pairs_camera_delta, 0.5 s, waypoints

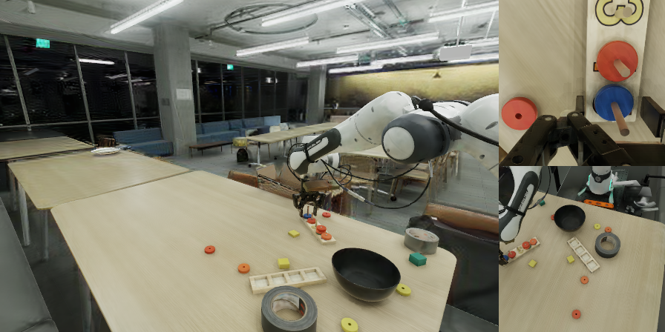R 253 209 1048, 1 96 26, -99 6 -16, 56. Camera 508, -1 -96 -26

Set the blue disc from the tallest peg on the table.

rotation rx=+0.0 ry=+0.0 rz=+0.1 grip=-36
